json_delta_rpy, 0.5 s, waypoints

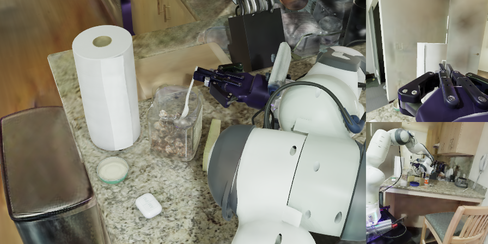R 579 278 231, -9 99 12, 100 9 0, 8. Camera -206 -4 907, 66 27 -70, 38 -93 0

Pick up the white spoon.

{"arm": {"position": {"x": 1.5, "y": -2.5, "z": -34.2}, "rotation": {"roll": -0.6, "pitch": -0.4, "yaw": 1.5}, "grip": 0.00}}
